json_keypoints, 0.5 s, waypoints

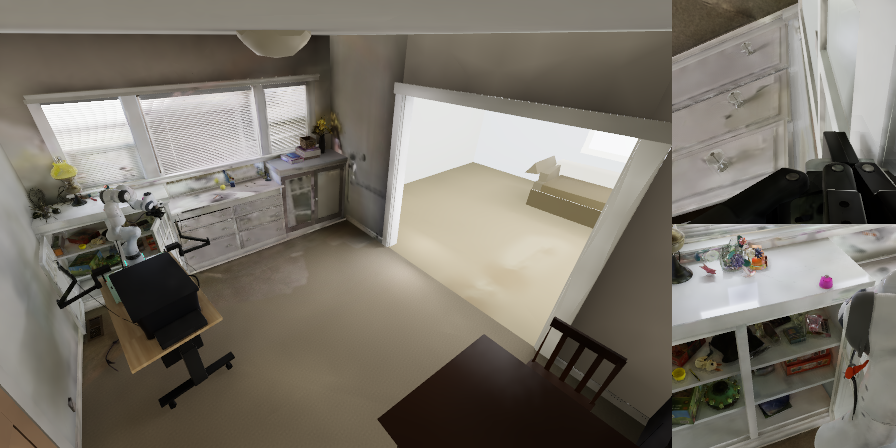R 374 -380 262, 24 -17 -96, 55 84 -1, 0. Camera -2837 270 1842, 61 -60 -51, -70 -71 0
{"arm": {"points": [345.6, -359.5, 376.2, 368.9, -388.0, 261.6, 380.1, -371.1, 261.5]}}

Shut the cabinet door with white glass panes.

{"arm": {"points": [388.3, -253.6, 369.8, 442.1, -264.4, 262.7, 442.7, -244.4, 262.8]}}
